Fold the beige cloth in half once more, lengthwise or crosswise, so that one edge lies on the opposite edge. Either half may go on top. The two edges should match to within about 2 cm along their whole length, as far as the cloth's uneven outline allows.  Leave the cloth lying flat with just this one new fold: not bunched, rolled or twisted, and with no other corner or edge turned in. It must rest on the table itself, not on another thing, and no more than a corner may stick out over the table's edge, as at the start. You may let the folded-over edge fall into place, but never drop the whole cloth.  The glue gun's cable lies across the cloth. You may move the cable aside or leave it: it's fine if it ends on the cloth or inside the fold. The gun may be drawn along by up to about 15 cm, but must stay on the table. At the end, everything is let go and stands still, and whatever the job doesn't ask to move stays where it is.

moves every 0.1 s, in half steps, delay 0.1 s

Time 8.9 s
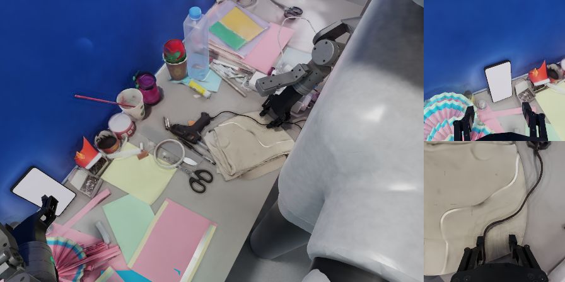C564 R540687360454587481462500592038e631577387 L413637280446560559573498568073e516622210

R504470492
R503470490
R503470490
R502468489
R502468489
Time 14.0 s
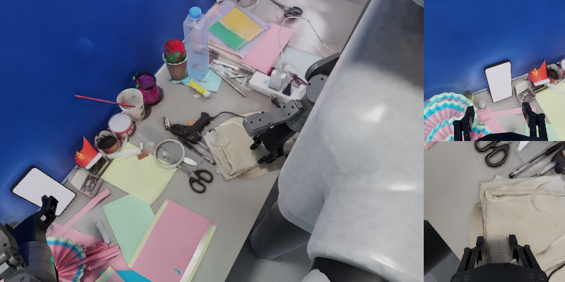C564 R530681329454586481461500592039e630596373 L413637280446560559573498568073e516622210

hold
hold
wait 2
R502506499
R502512496
R502514493
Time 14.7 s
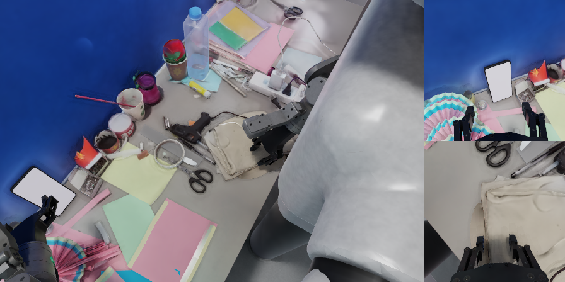C564 R530682328454587481462500592039e629597372 L413637280446560559573498568073e516622210

R502512493
R501510494
R501508494
R502508496
R502508496
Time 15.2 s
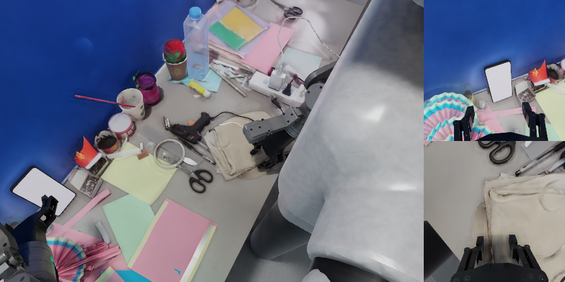C564 R530684327454587481462500592039e629599371 L413637280446560559573498568073e516622210

R502508496
R500506497
R499506498
R500508500
R500508500
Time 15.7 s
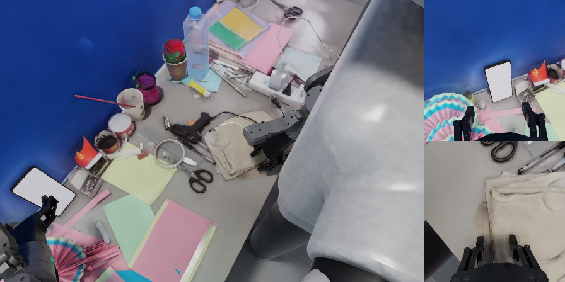C564 R530686326454587481462500592039e629599371 L413637280446560559573498568073e516622210

R500510500
R502510499
R502510499
R503510500
R503510500
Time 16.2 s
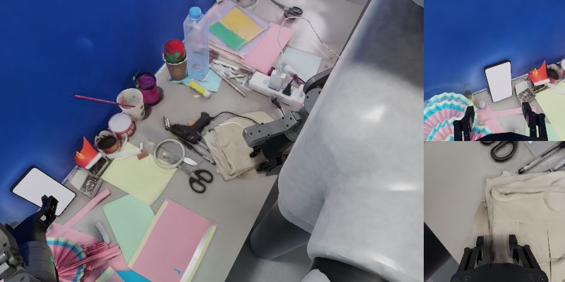C564 R530687326453586481462499592039e629600370 L413637280446560559573498568073e516622210

R503510500499500498461
R506510501500500497461
R511508494498498497475
R508508504500500497491
R508506504500500497491
